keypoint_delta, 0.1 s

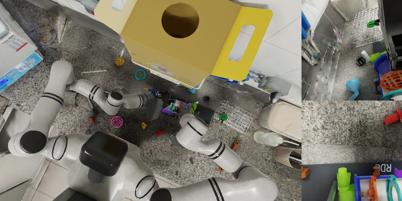R 149 810 45, 8 97 24, -94 0 33, 14. L 112 851 98, 79 61 10, -29 50 -82, 10. Camera 933, 0 99 11, 100 0 0

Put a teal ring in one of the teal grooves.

R500500500504500498496500501 L500505499503495507497505490
